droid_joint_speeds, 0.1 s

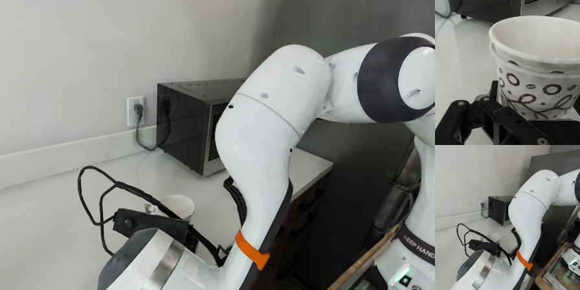R joints 56 58 20 -88 -74 77 -28, 391 425 56, 69 -68 -26, -70 -72 1, 78. Camera -23 661 503, 71 -58 -41, -58 -80 12

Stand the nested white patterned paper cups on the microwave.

[-0.02, -0.12, 0.02, -0.10, 0.02, -0.02, -0.01, 0.12]
